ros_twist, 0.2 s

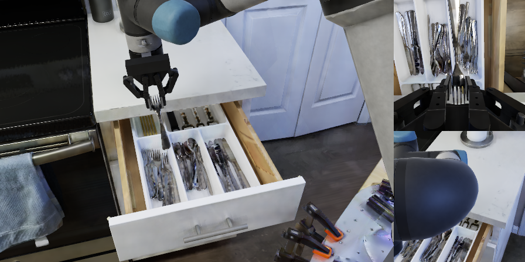R 666 -80 49, -6 -4 -100, 74 67 -7, 21. Camera 199 470 584, 40 -63 -66, -85 -53 0

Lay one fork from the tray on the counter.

twist: {linear: {x: 0.038, y: -0.070, z: 0.087}, angular: {x: 0.19, y: -0.21, z: 0.19}}
gripper: {position: 0.000}
